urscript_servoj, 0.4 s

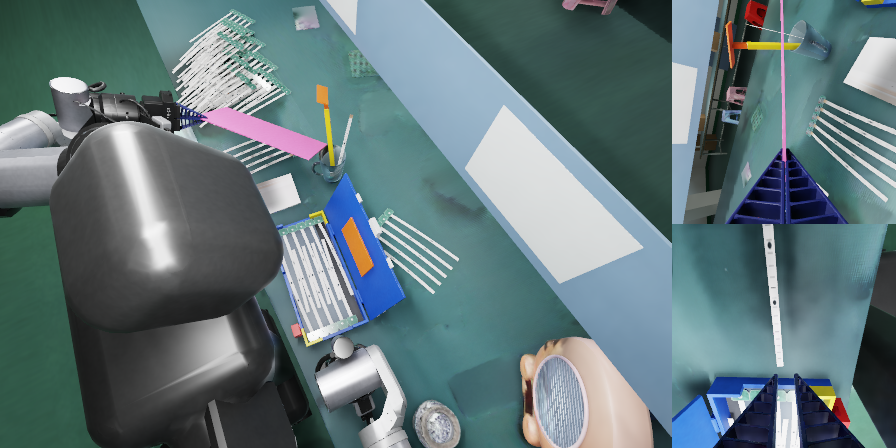R joints -47 -68 79 -138 -45 66 91, 173 -158 67, 1 9 -100, -100 6 -1, 19. L joints 73 38 44 -102 158 52 -101, 120 539 272, 89 -12 -45, -46 -34 -82, 3. Camera 142 -192 969, 19 37 -91, 89 -46 0
servoj([-0.8238, -1.1879, 1.3843, -2.4039, -0.7884, 1.1499, 1.5877]) # right
rq_move(209) # right
servoj([1.2655, 0.6632, 0.7730, -1.7886, 2.7554, 0.9043, -1.7685]) # left
rq_move(248) # left

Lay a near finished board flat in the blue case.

servoj([-0.7399, -1.4668, 1.4133, -2.3302, -0.8858, 0.7793, 1.3059]) # right
rq_move(205) # right
rq_move(255) # left
